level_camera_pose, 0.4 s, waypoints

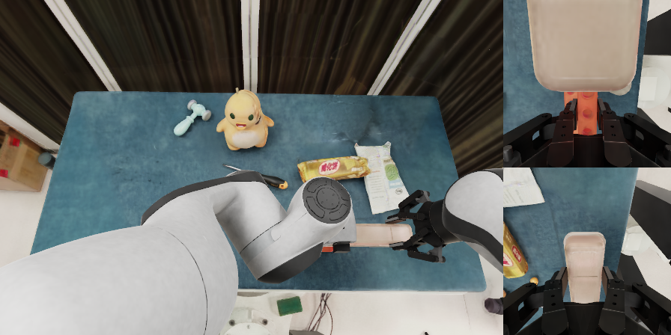R 301 636 124, -38 93 0, 0 0 -100, 41. L 104 728 123, 0 100 0, -1 0 -100, 22. Camera 831, 0 92 39, 100 0 0
R575659281462593500500500400041 L526682281500600500499500400022

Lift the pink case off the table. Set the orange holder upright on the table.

R575659281462593500500500400001 L526683281500600500499500400000
